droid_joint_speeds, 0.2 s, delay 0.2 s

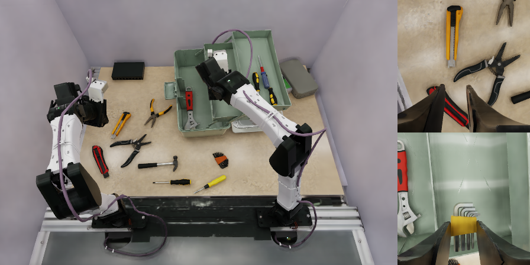R joints 41 111 113 -54 35 24, 417 -77 246, 74 -13 -67, -2 -99 17, 30. L joints 20 81 68 -42 22 28, 337 377 184, 61 -17 -77, -27 -96 0, 28. Camera -161 15 972, 48 -1 -88, -1 -100 0

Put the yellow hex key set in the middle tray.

[-0.10, 0.21, 0.24, -0.02, 0.00, -0.06, 1.00, 0.00, 0.00, 0.00, 0.00, 0.00, 0.00, 0.70]
